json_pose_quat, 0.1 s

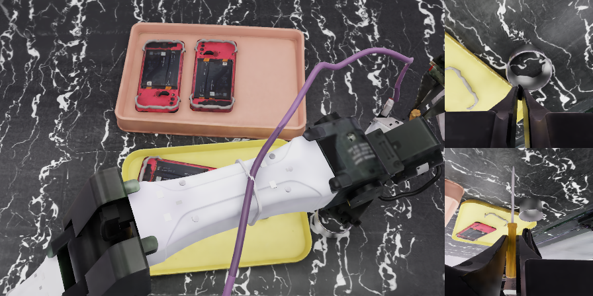R 323 -301 158, -12 17 -98, -82 -57 1, 10. L 208 -177 79, 30 -26 -92, -64 -77 0, 7. Camera -6 -7 710, 44 0 -90, 1 -100 0
{"right": {"position": [0.323, -0.301, 0.158], "rotation": [0.047, -0.880, 0.463, 0.095], "gripper": 0.010}, "left": {"position": [0.208, -0.177, 0.079], "rotation": [0.071, 0.921, -0.334, 0.189], "gripper": 0.007}}

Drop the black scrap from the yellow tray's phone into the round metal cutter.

{"right": {"gripper": 0.000}, "left": {"position": [0.204, -0.187, 0.087], "rotation": [0.075, 0.919, -0.325, 0.210], "gripper": 0.000}}
